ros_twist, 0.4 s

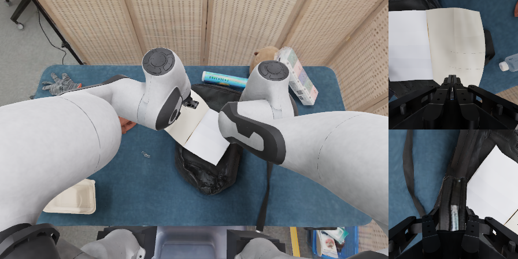R 455 -165 129, 0 1 -100, -9 100 1, 41. L 511 48 176, 23 -11 -97, 49 87 2, 1. Camera 148 -8 853, 36 2 -93, 6 -100 0

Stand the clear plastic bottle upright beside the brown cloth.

right_twist: {linear: {x: -0.009, y: 0.028, z: 0.000}, angular: {x: 0.01, y: 0.01, z: -0.04}}
right_gripper: {position: 0.002}
left_twist: {linear: {x: 0.010, y: 0.018, z: -0.005}, angular: {x: -0.07, y: 0.04, z: 0.11}}
left_gripper: {position: 0.000}
